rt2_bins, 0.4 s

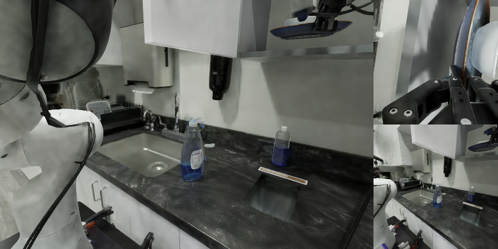R 553 -436 683, 89 26 -38, 37 10 92, 9. Camera -118 -450 558, 80 53 -27, 56 -83 1

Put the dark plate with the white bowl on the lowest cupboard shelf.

0 134 129 116 128 130 128 255
